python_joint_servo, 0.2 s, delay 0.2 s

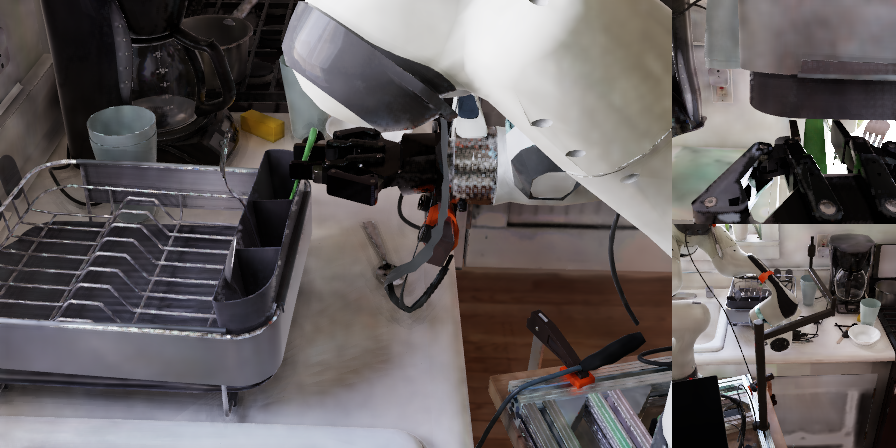R joints -5 50 -74 -154 140 59 -143, 441 278 172, 28 96 -2, -96 28 -4, 34. Camera -437 420 669, 82 -17 -55, -20 -98 0
arm.servo_j([-0.079, 0.872, -1.284, -2.696, 2.437, 1.038, -2.497])
arm.gripper.move(0.034)

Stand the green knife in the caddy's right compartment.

arm.servo_j([-0.069, 0.880, -1.375, -2.738, 2.368, 0.983, -2.489])
arm.gripper.move(0.039)
